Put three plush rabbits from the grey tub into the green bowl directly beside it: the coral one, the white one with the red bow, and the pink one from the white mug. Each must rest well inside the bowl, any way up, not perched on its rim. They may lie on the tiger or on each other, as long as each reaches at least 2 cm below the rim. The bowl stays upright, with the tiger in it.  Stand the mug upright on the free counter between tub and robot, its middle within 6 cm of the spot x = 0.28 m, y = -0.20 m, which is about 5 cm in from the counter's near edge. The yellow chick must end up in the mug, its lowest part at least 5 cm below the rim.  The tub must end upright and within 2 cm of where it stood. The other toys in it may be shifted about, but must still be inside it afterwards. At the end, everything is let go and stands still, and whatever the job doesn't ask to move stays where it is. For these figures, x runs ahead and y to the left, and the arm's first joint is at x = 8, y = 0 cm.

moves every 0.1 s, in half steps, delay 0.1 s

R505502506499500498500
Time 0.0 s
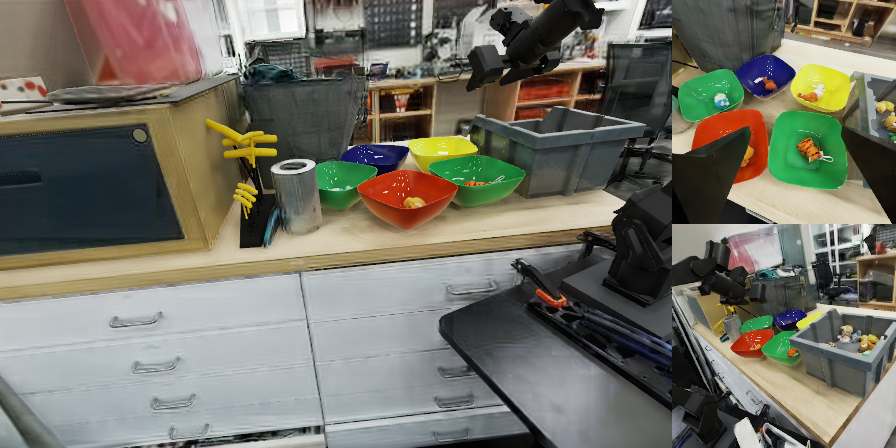C528 R579523433468562572592501540086

R520508520493502490500
R543518540485506484500
R565526556476508478500
R585534566470508477500
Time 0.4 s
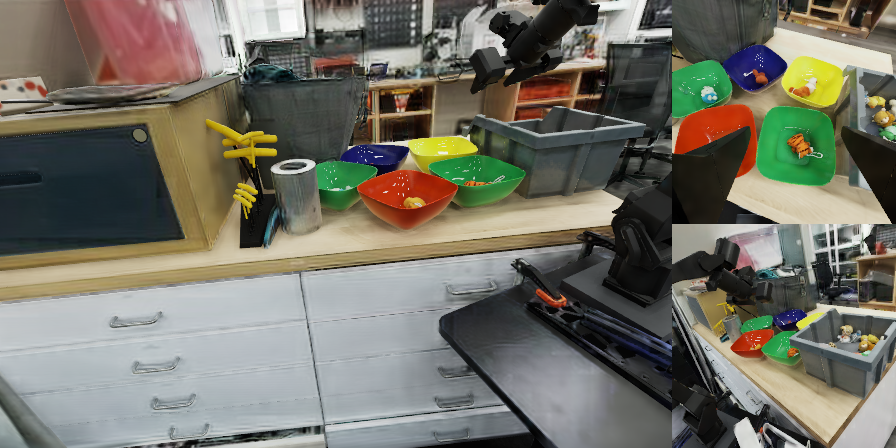C528 R586526440477571566593496537086

R602542566466508478500
R619550561461508482500
R626556550459508486500
R628558536461506492500
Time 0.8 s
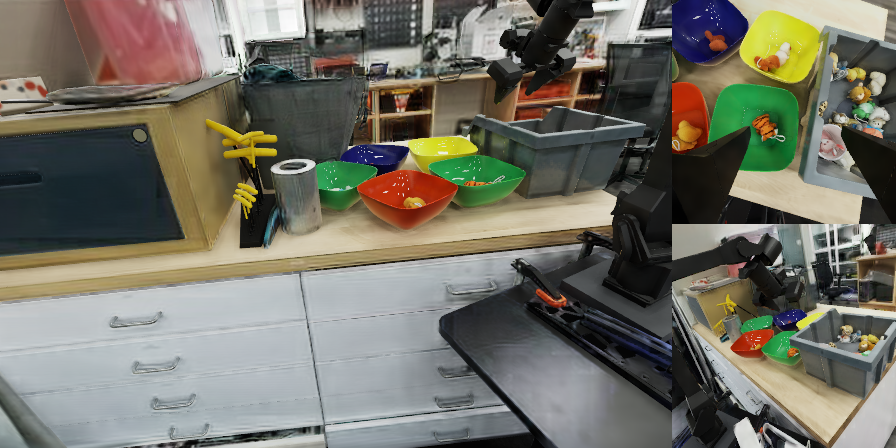C528 R608535452490588546594493534086

R622556523465504496500
R604548512471504502500
R579538505477504502500
R547520499487502502500
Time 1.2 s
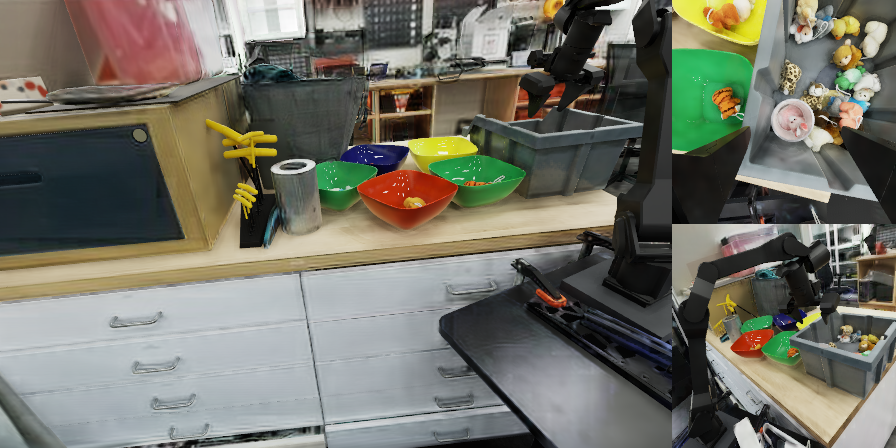C528 R630545456491596526595501532086

R519508498
R504500499
hold
hold
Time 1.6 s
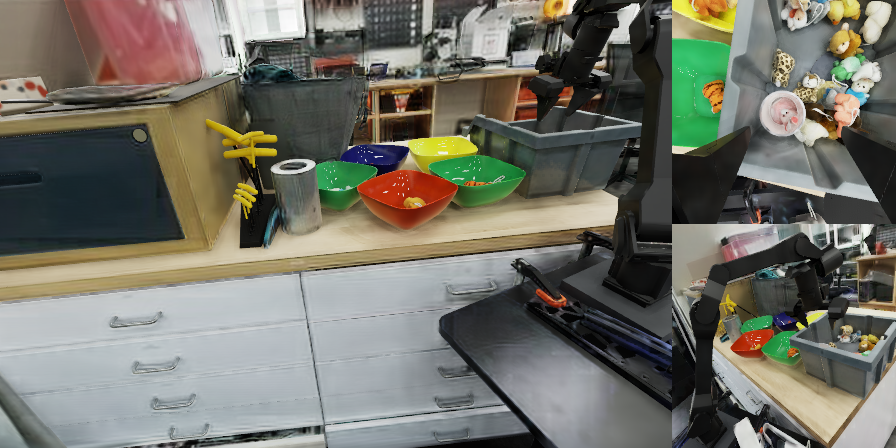C528 R632546456490597524595502531086

hold
R509516508496496501500
R522554523486488505500
R534586532478484511500
R531580524481486512500
R516536511492494506500
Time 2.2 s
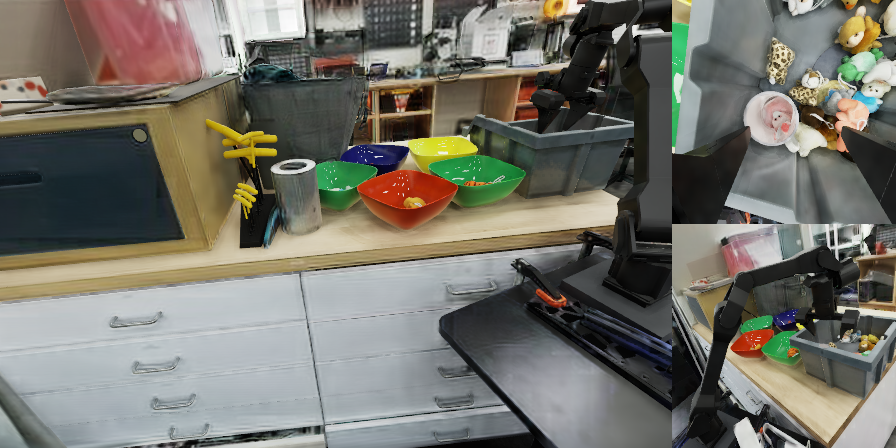C528 R637560460482598511591512539086

R504506502
hold
hold
hold
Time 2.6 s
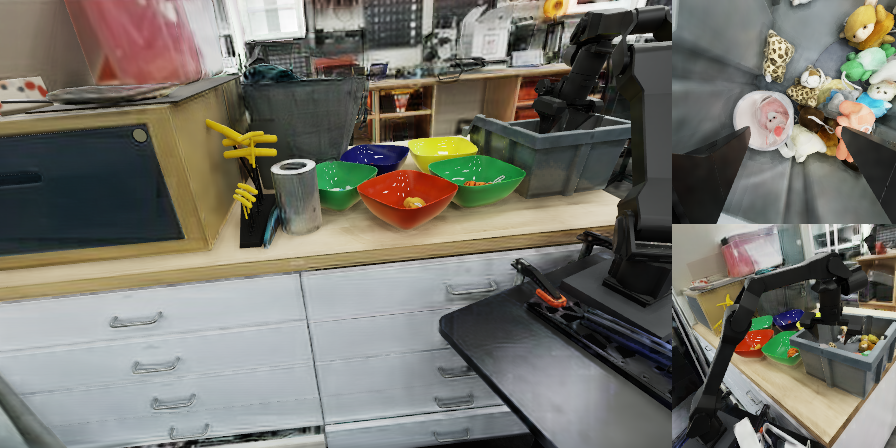C528 R638561461482598511591513540086

R498508501497500500460
R500512500496500501460
R500516500496500501460
R501518502496500501480
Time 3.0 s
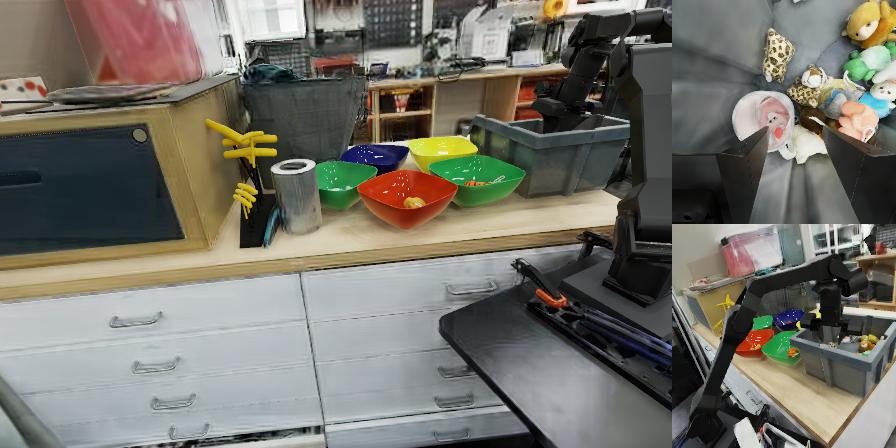C528 R637562461481598509591514539028

R501516502496502501500
R501516502493502500500
R503516500494502499500
R501518502496502501500
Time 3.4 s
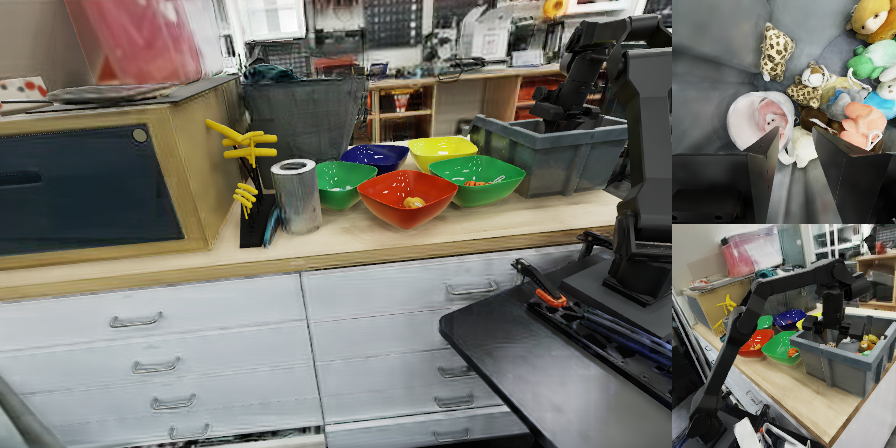C528 R638565461481598505591516538031

R500520500496500501500
R501518502
R500520500496500501500
R500518500
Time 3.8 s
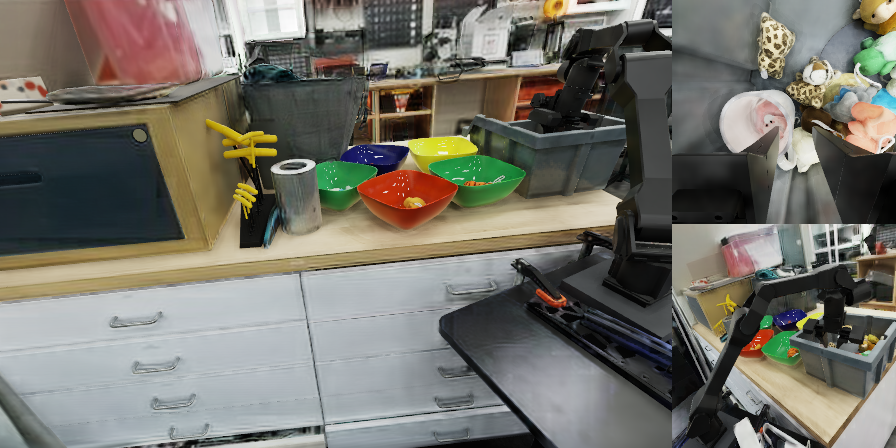C528 R638569461480598503591517537031

R502514499
R501514502497500500500
R501510502
R501506502
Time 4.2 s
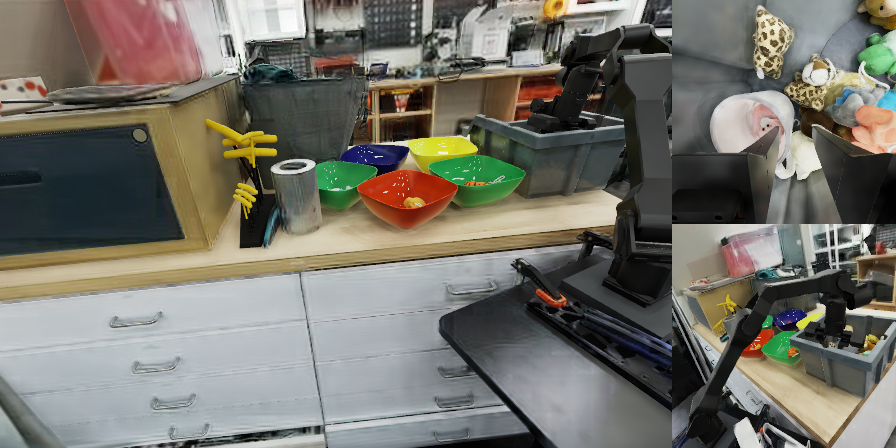C528 R638572461480598502591518537031

R500504500500500500469
R501500502500500500469
R502500499500500500484
hold
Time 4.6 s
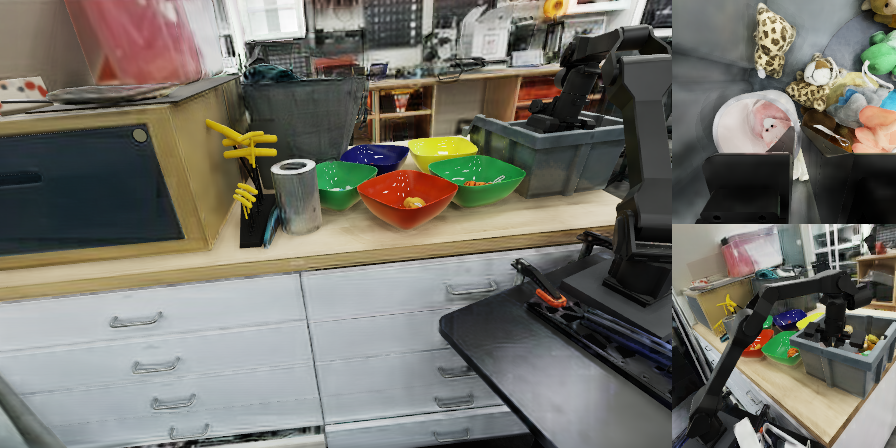C528 R637572461480598501591518537004

hold
hold
R501490502502500499496
R505478504506500498496
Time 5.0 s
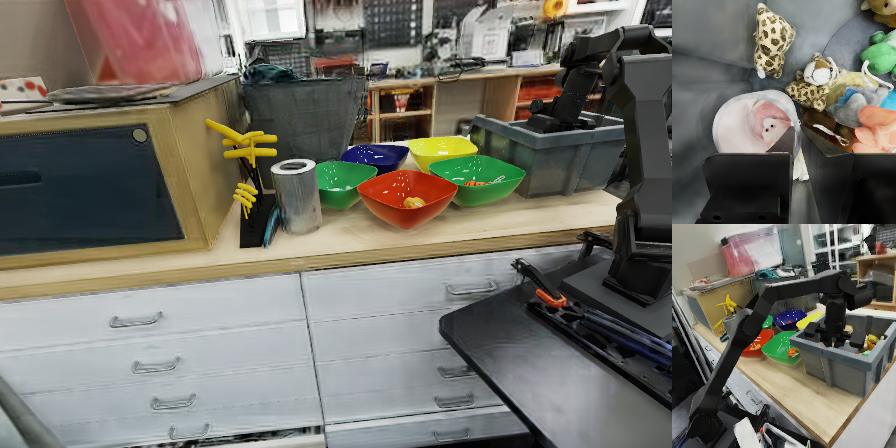C528 R637572461480598501591518537004

R505480504506500498496
R502476503507500500496
R504470505509500498496
R504474505509500498496
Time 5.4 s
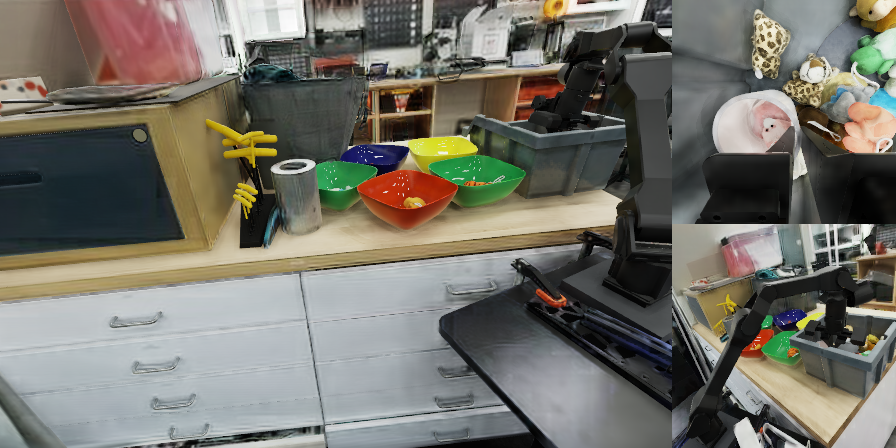C528 R639568462481598505592515537004

R501486502
R497496500
hold
R498496501
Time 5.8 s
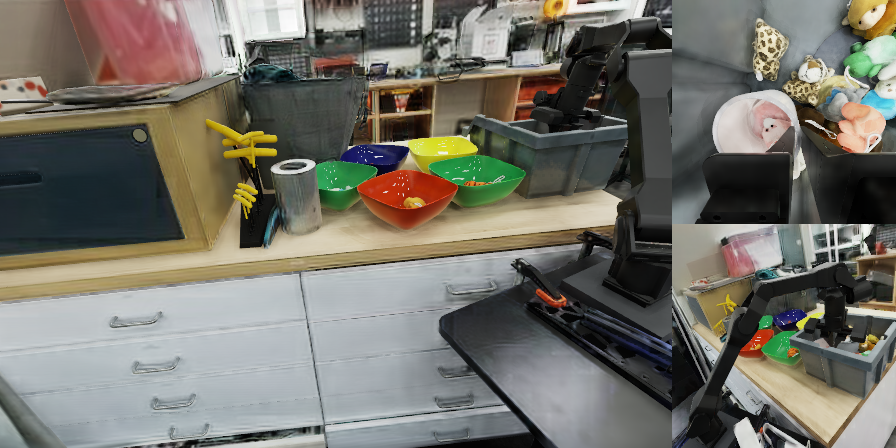C528 R639567462482598507592514537004

R500494500
R500496500
hold
hold
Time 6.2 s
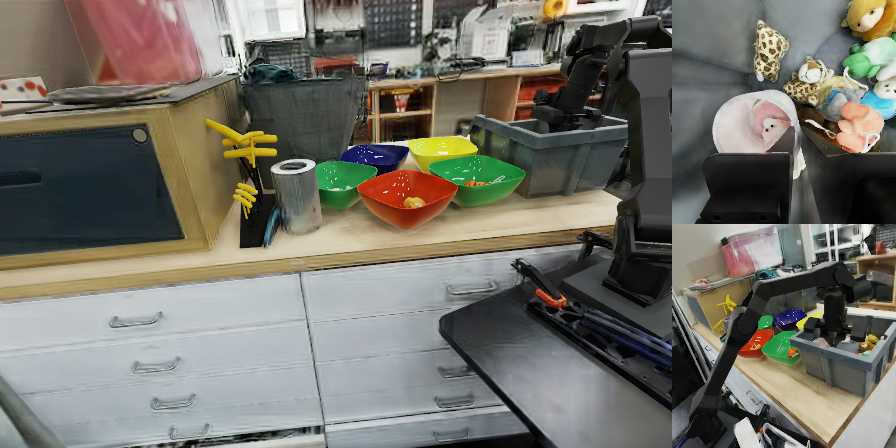C528 R639567462482598507592514537004

hold
R504482505506502498496
R513440508522510496496
R523384510540518493496
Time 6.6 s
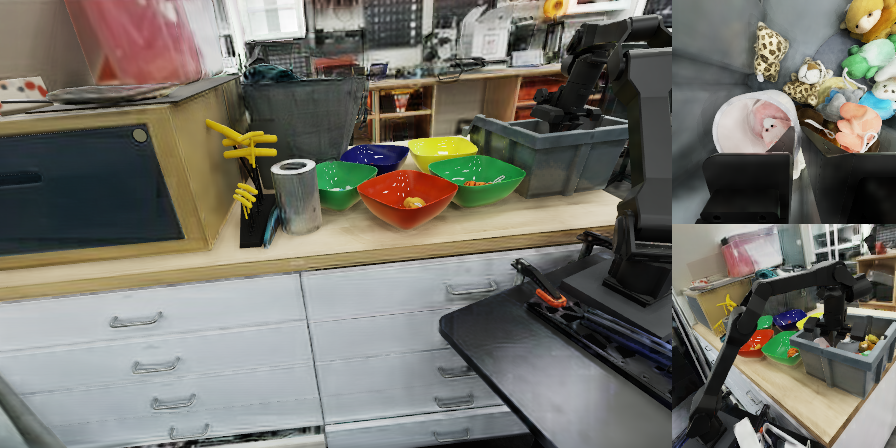C528 R640562462483598513592511537004

R530344503553524490496
R525334494556524491496
R518356484550520493496
R511404484532514496496
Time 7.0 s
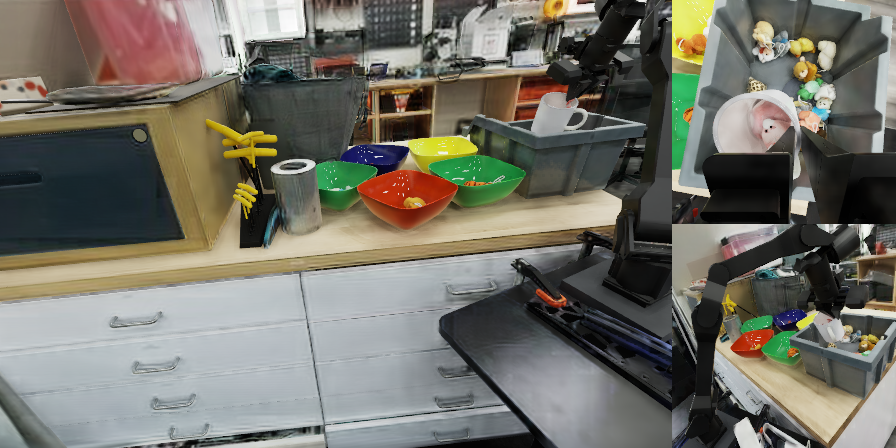C528 R645532462494587549597494522004

R503460490512506499496
R502494499
hold
hold
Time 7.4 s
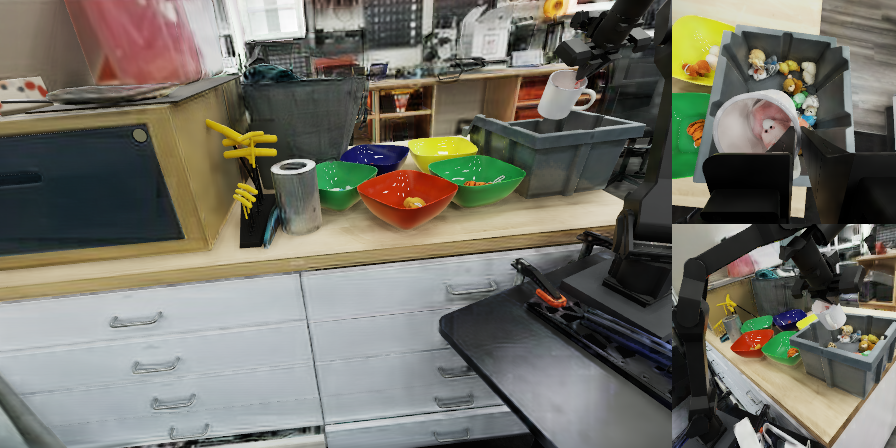C528 R645527461496585553598492519004

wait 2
R504496482498506501496
R512490433495522506496
R513484375488540511496
R508488334485552516496
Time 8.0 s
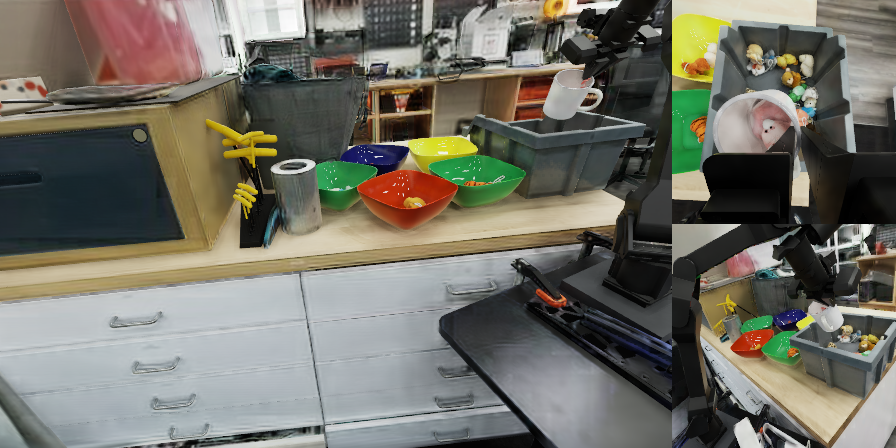C528 R647525449500586550600496506004

R500498324485556516496
R491508349485548514496
R490510400489532508496
R496506458495514504496
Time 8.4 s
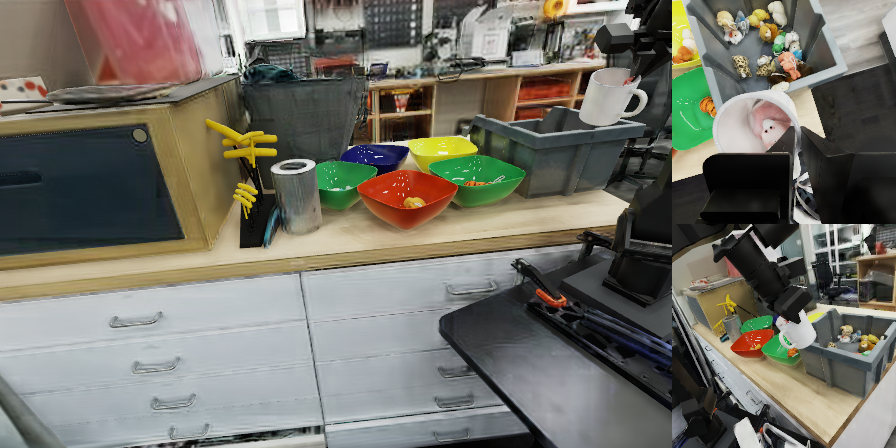C528 R646524419508591540596504473004

R500502490
hold
hold
hold
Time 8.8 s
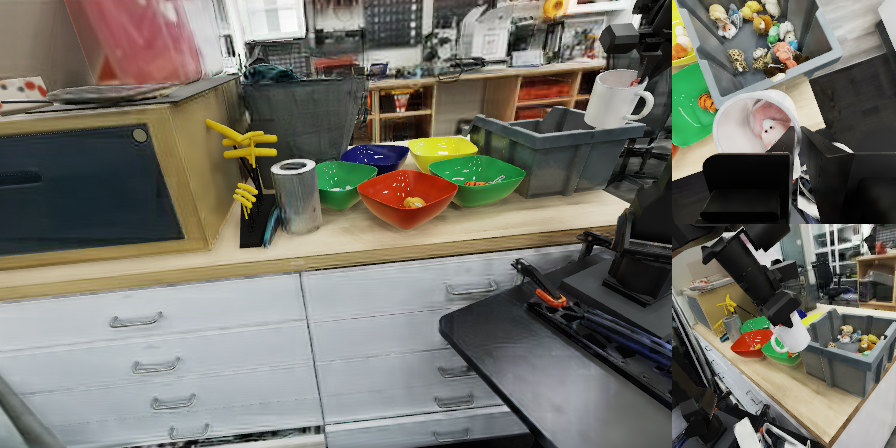C528 R646524419508591540596504472004

R501510502
R508538507492502503496
R516576511488504507496
R518610511482506509496
R518634504478508511496
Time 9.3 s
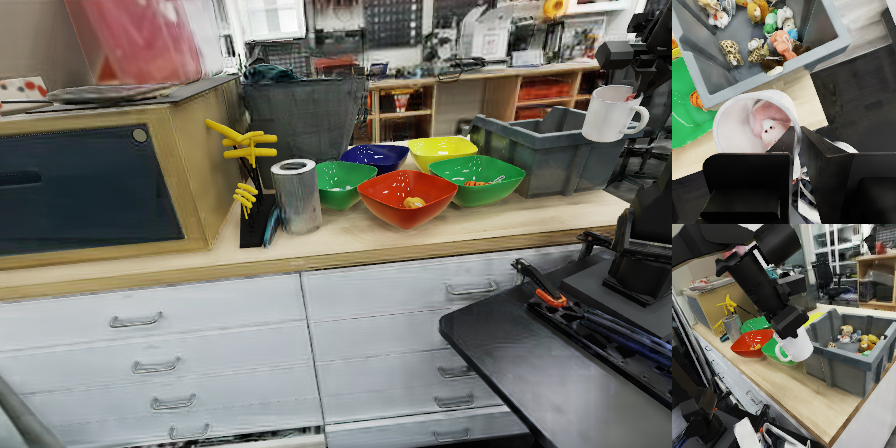C528 R648537420506594533595505470004

R511642494476508511496
R506640481477508510496
R498626474480506510496
R494598472485504506496
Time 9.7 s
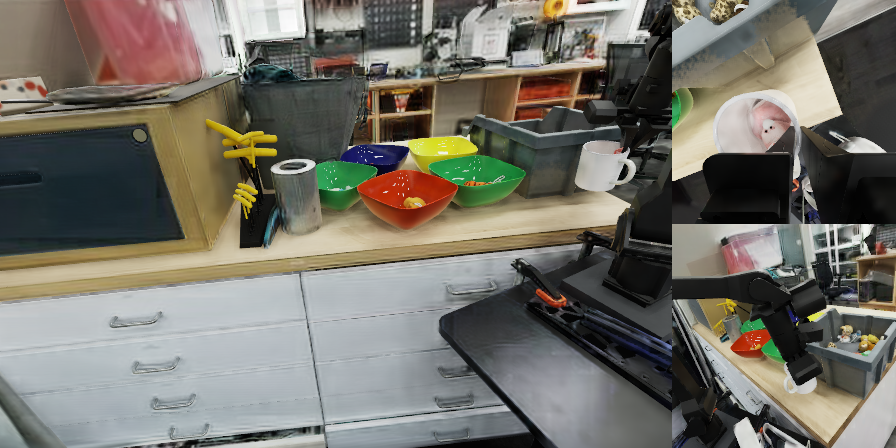C528 R649564417500598518593506464004

R496560481491502504496
R497524492
R499504498
hold
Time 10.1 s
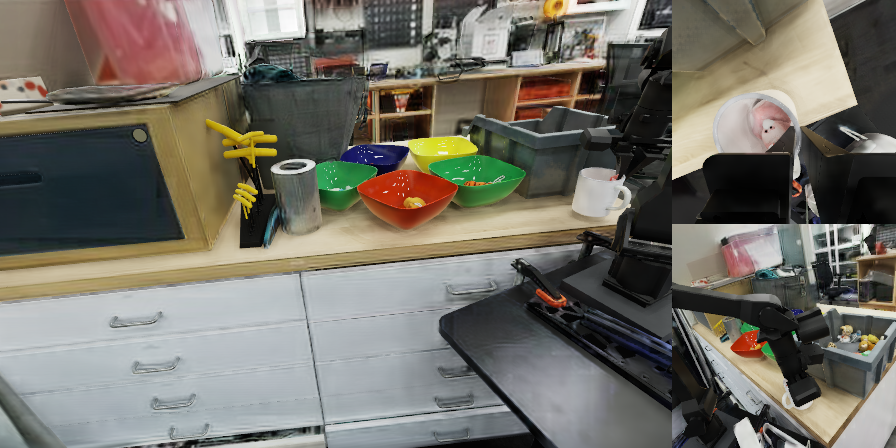C528 R648572414498599514593507463004

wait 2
R500502503
R500508500
R500510500
R500510500
R500508500
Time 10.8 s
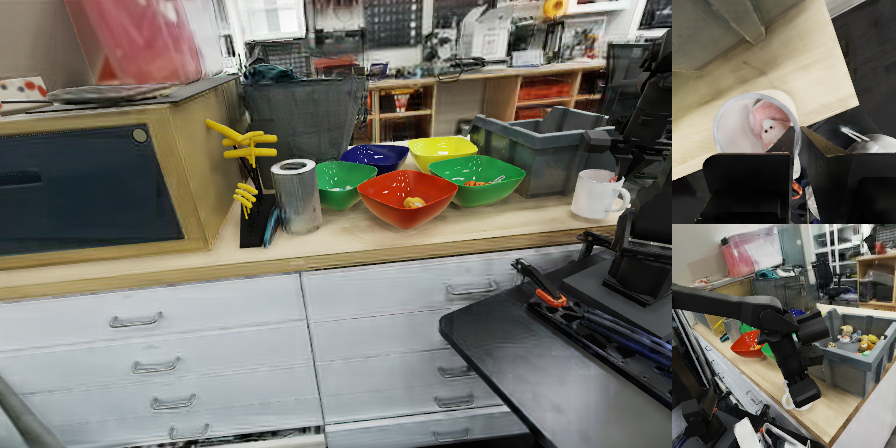C528 R648573414498599514593507463004

R500508500
R501510502
R500510500
R500506500
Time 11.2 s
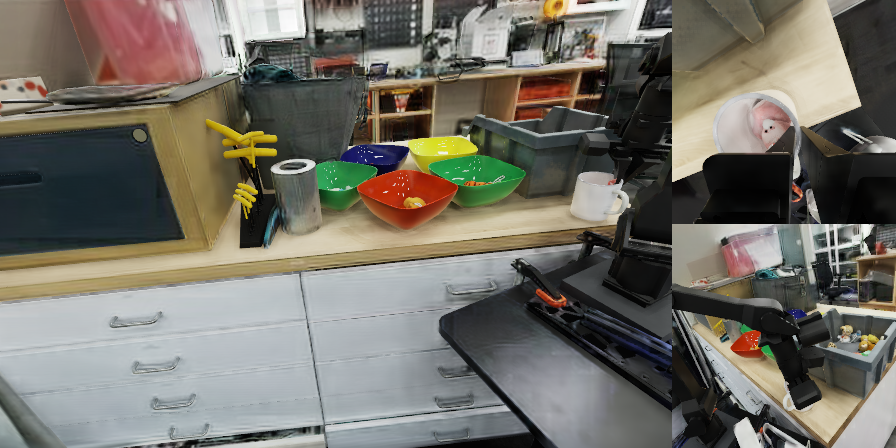C528 R648575415498599514593507463004

hold
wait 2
R500500500500500500518
R500500500500500500518
R500496500500500500516
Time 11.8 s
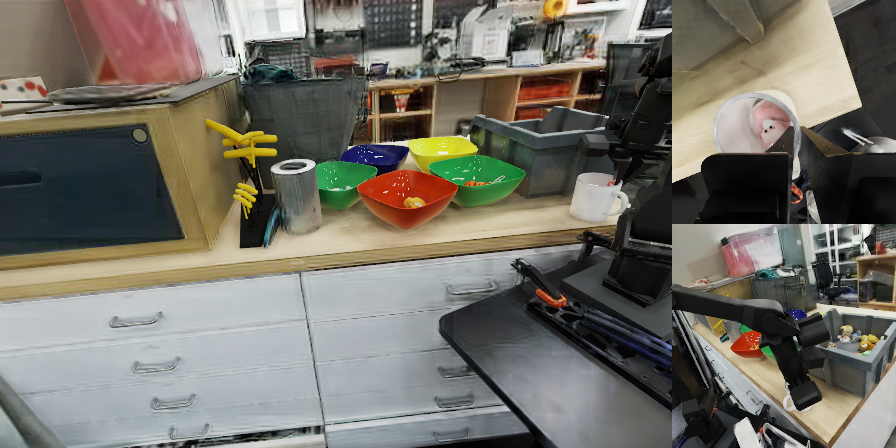C528 R648575415498599514593507463024

R499494498
R500484500
R499476498
R500472500499494498500
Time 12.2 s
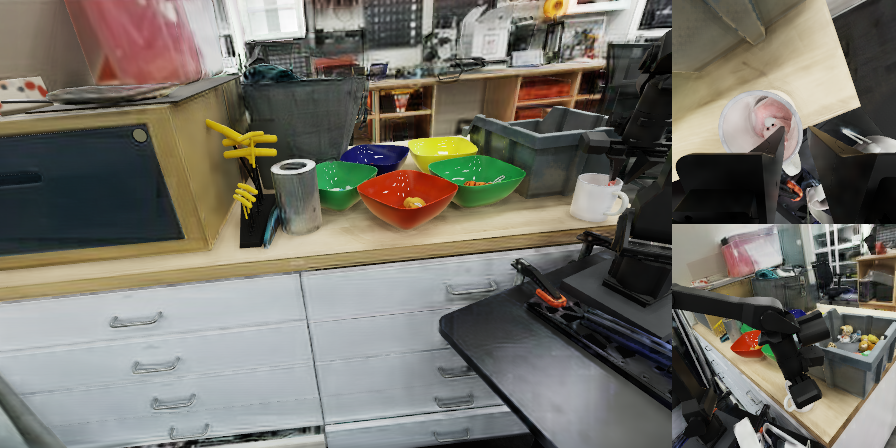C528 R648572415498599515593507463021

R499476498499490498500
R499480498498480497500
R496484498495470496500
R497490500495466496500
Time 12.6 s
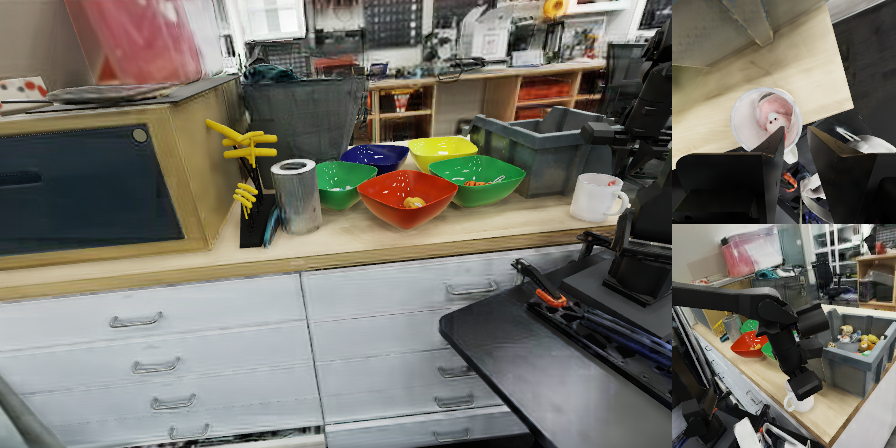C528 R648567415498599513597506475021

R496498498495468496500
R495500496495468496500
R495500496495468496500
R493502498495468496500
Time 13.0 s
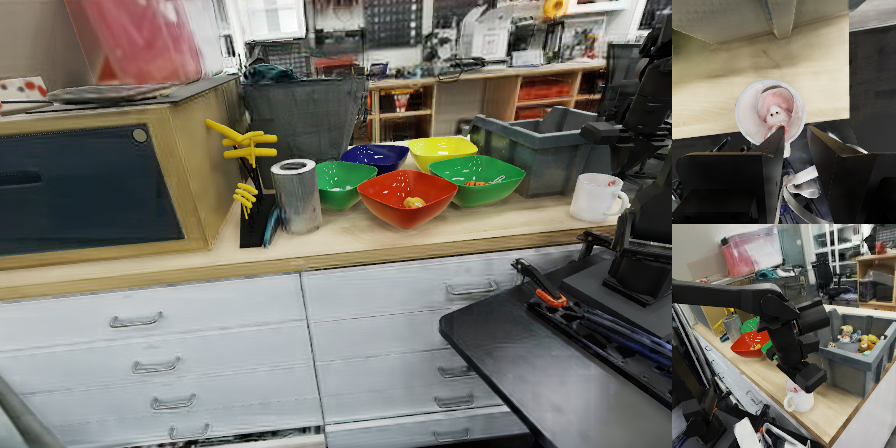C528 R647567415497599510600503498021

R492502499496466495500
R490500497496466495500
R492500496495468496500
R490500497496468498500
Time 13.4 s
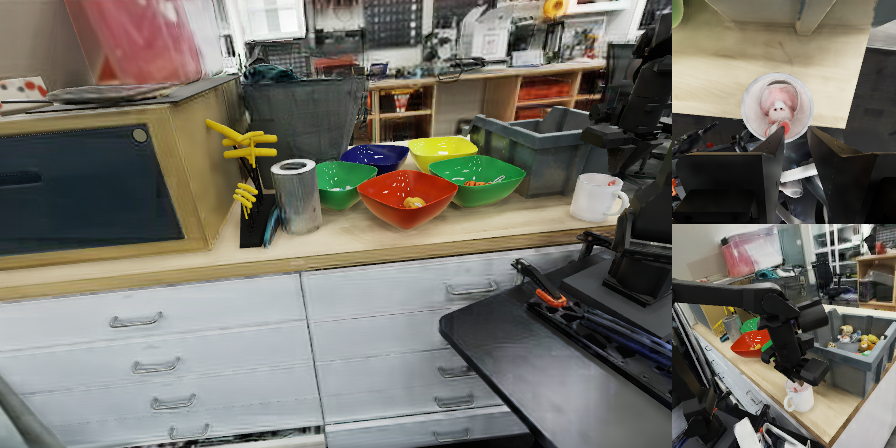C528 R645567414497600507598501520021

R492500499496468498500
R492500499496466495500
R493502498496466495500
R493502498495468496500
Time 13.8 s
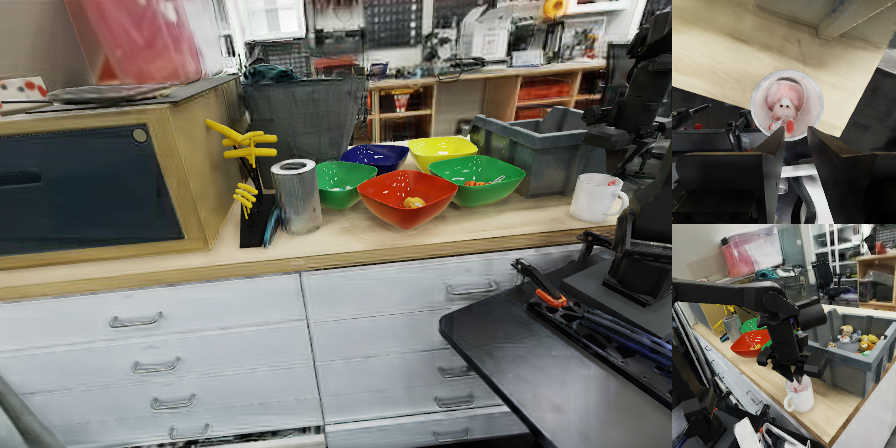C528 R644567414498600504591500542021

R496502498495468496500
R496500501495466496500
R499500498495466496500
R499500498498480497500
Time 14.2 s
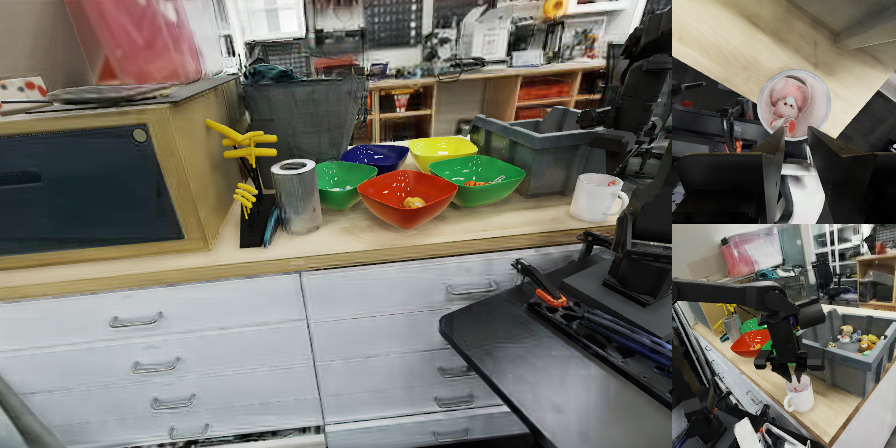C528 R643567414499600501579500562021

R499500498499494498500
hold
hold
hold
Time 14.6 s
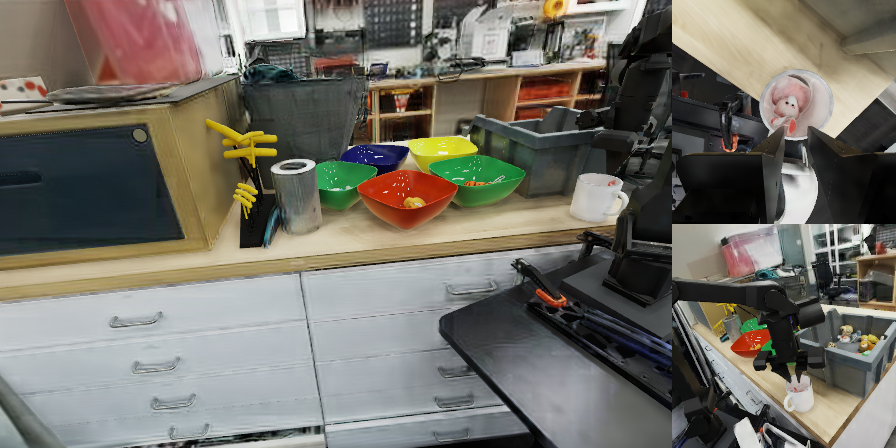C528 R643567414499600501577500564021

hold
R500504497500510500500
R502508496501520502500
R502510496500526500500
R500508497503526500500
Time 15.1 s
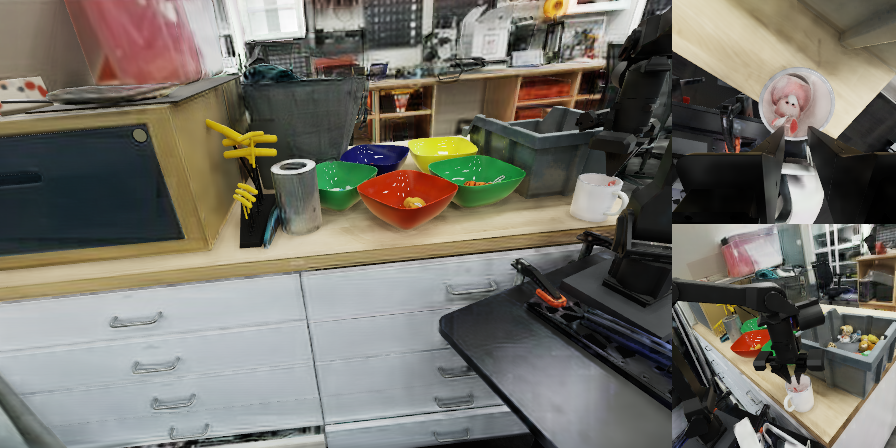C528 R643568413499600501583500555021

R499510498500516500500
R500512497500506500500
R500510500
R500510500
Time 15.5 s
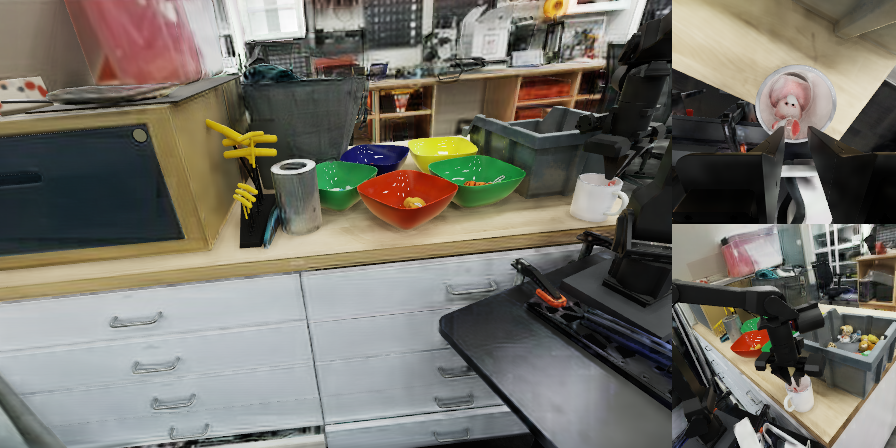C528 R643570413500600501587500549021

R501508502
R500508500
R500508500
R500508500
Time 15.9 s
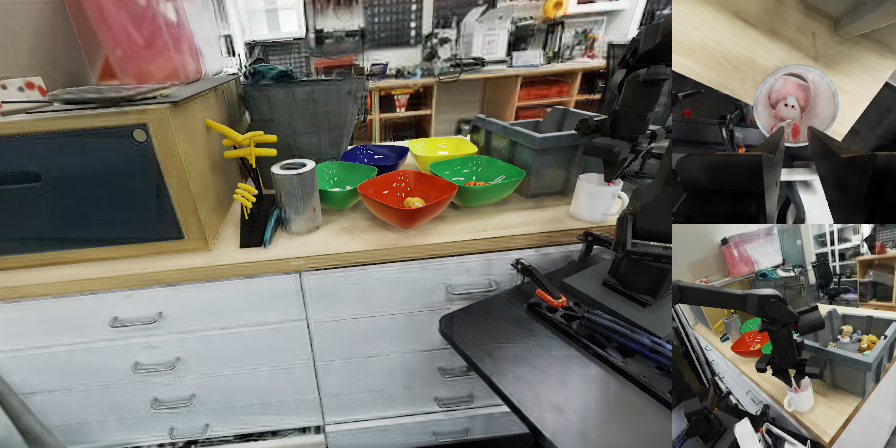C528 R643572413500600501587500549021

R500510500
R500510500
R500508500
R500508500
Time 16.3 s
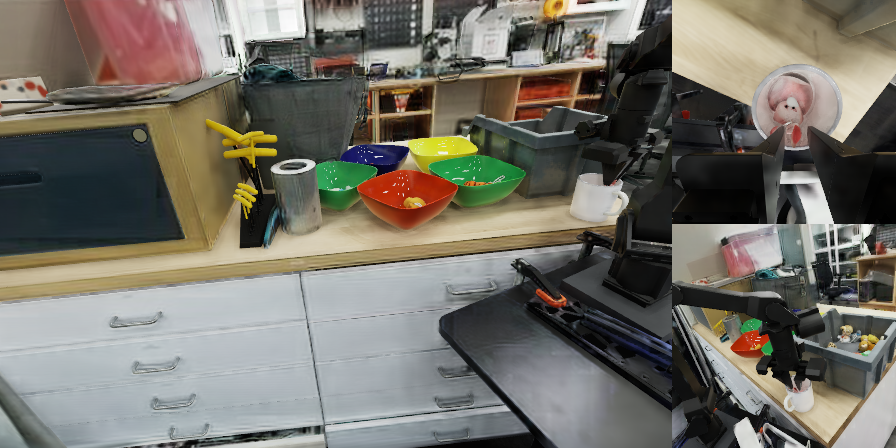C528 R643573413500600501587500549021

R500510500
R500508500
R499504498500500500494
R500502500500500500494
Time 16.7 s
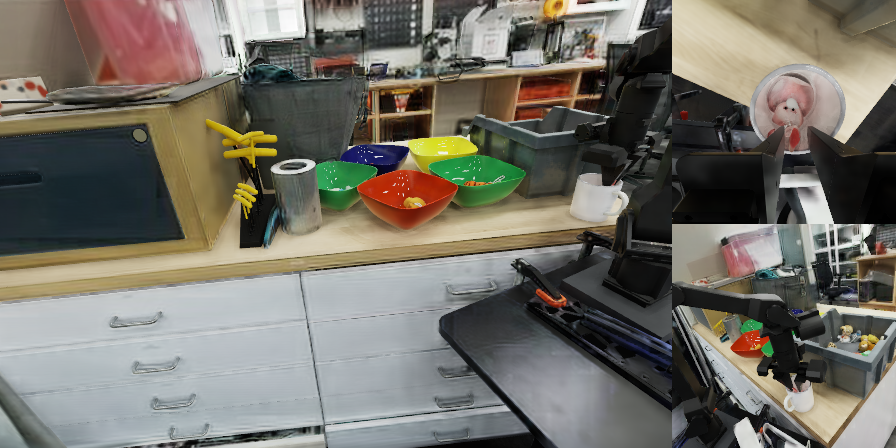C528 R643574413500600501587500549018

R500502500500500500490
R500500500500500500492
R500500500500500500492
R500500500500500500494
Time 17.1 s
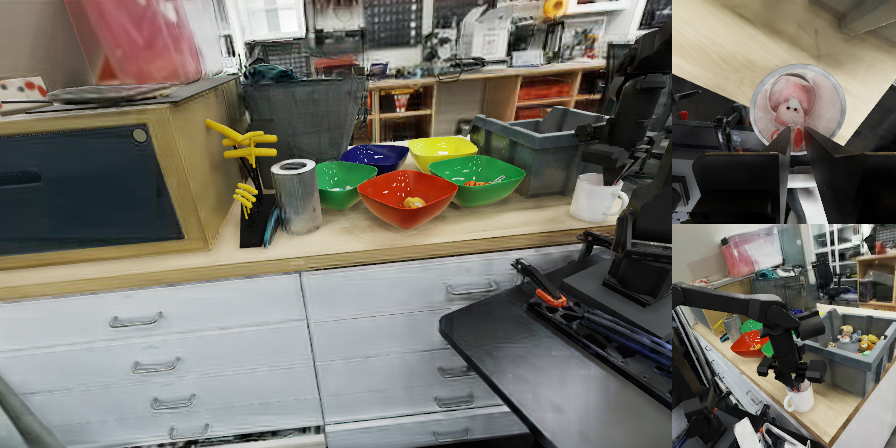C528 R643574413500600501587499549009

R500500500500500500494
R500500500500500500495
R500500500500500500495
R500500500500500500504
hold
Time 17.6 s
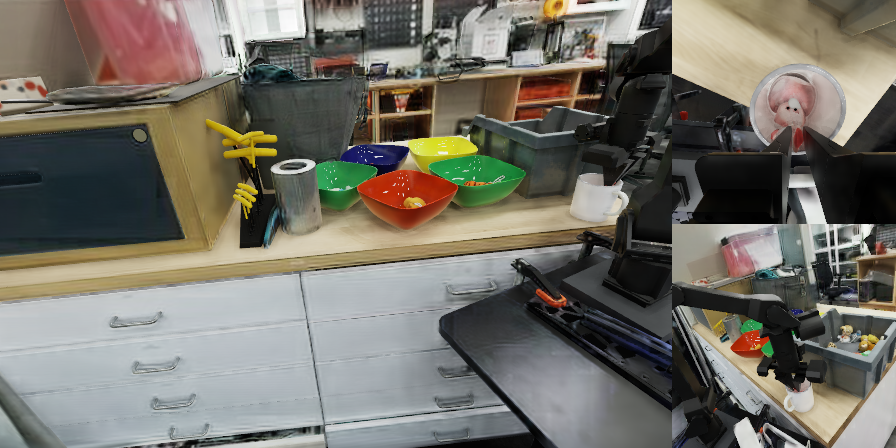C528 R643574413500600501587499549009

hold
hold
R500488500
R500476500
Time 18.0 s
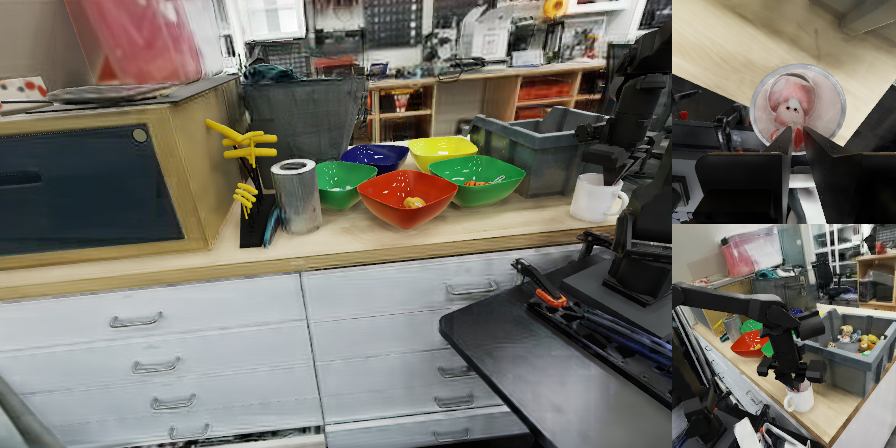C528 R643574413500600502587499549009

R498468501
R498468501
R500470500
R500470500
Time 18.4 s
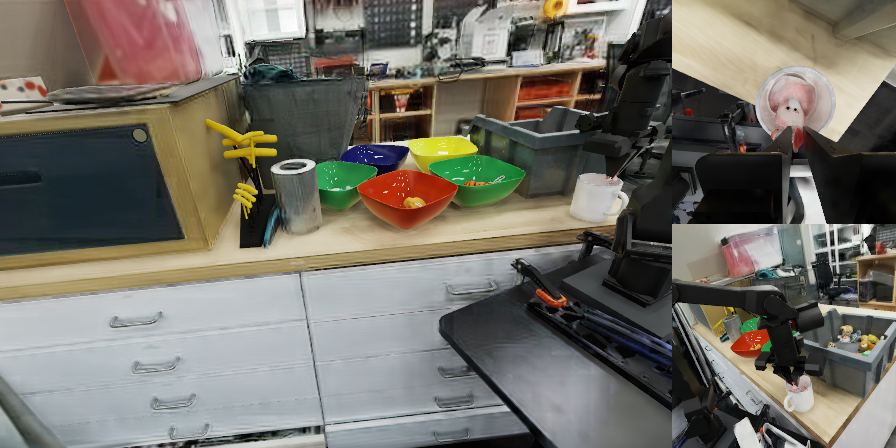C528 R643568413500600501587500549009

R500470500
R500470500
R497470500
R497470500
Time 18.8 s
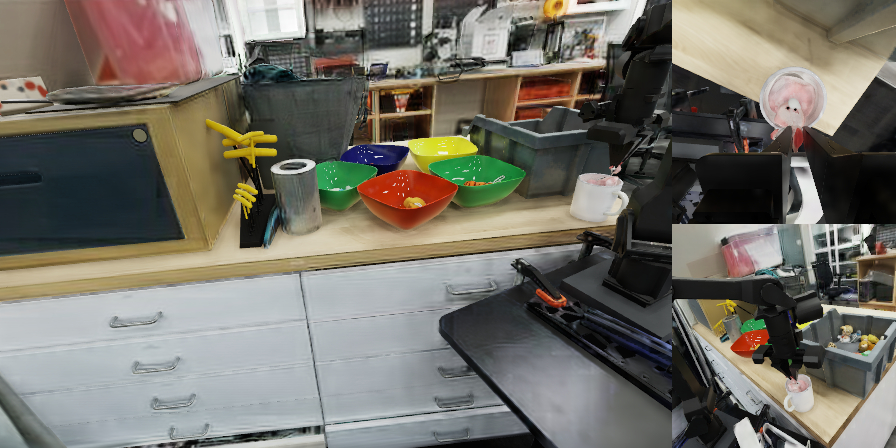C528 R643562413500600501587500549008

R500468500
R500470500
R500470500
R500470500
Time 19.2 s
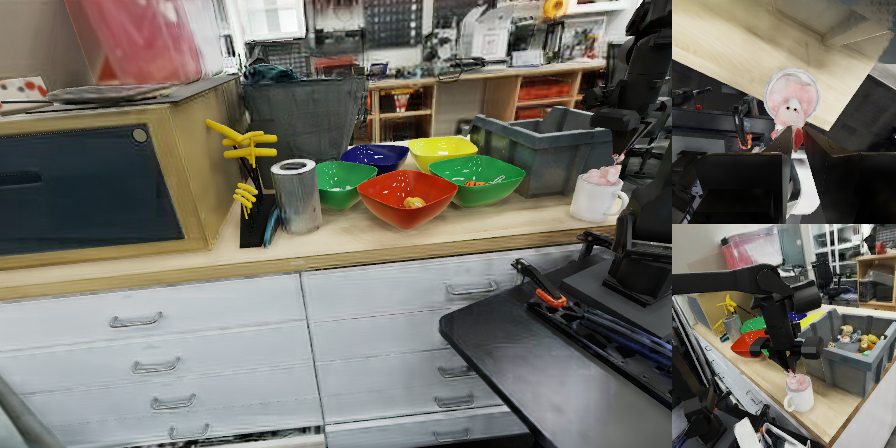C528 R643556414500600502587499549008

R500470500498500501500
R500472500
R499484498
R498494501
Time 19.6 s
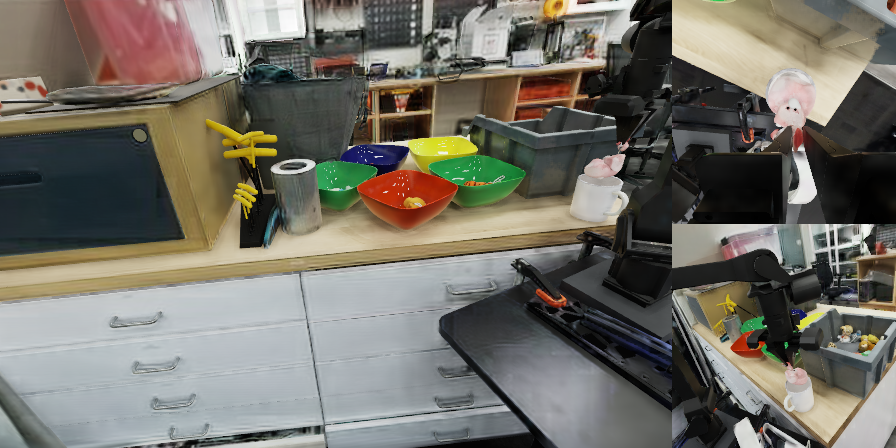C528 R643551414499600501587500549008

hold
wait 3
R485494506503496500500
R447476523510486500500
R399452536520472503500
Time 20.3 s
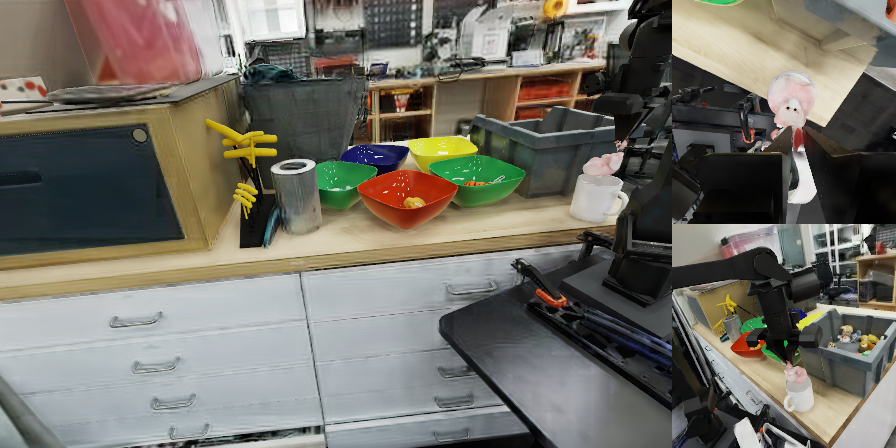C528 R640550415500600502586499551008

R364438532526464508500
R353436518526460511500
R371444502521464512500
R415460494514478509500
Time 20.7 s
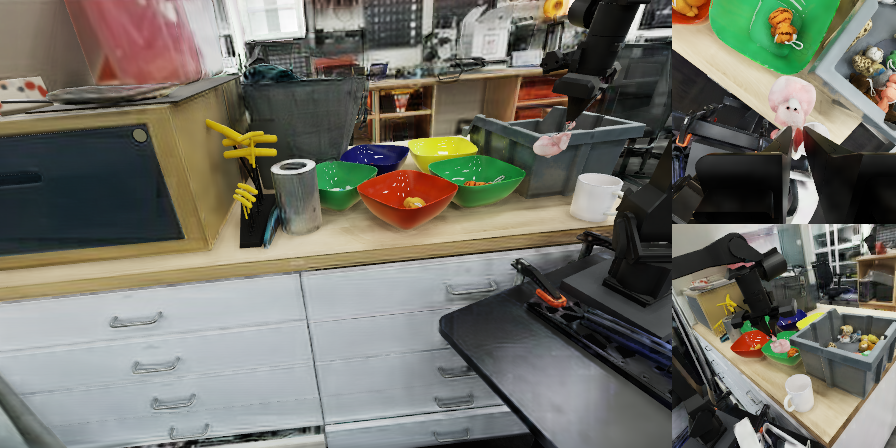C528 R612538420491598518569493572008

R464482495505492504500
R493496498
hold
hold
